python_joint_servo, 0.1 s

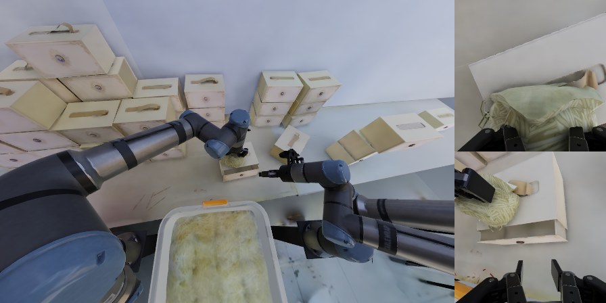R joints -27 -66 -150 -20 89 57, 299 -207 168, 28 48 -83, 15 -88 -46, 42. L joints -131 -117 -84 -68 90 -31, 414 -58 145, 1 0 -100, -17 -99 0, 50. Camera 89 17 785, 49 -6 -87, -5 -100 4
right.servo_j([-0.479, -1.151, -2.617, -0.358, 1.546, 0.997])
right.gripper.move(0.042)
left.servo_j([-2.285, -2.050, -1.467, -1.194, 1.575, -0.548])
left.gripper.move(0.050)

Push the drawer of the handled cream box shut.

right.servo_j([-0.471, -1.172, -2.619, -0.335, 1.541, 1.003])
left.servo_j([-2.282, -2.054, -1.468, -1.195, 1.575, -0.546])
left.gripper.move(0.010)
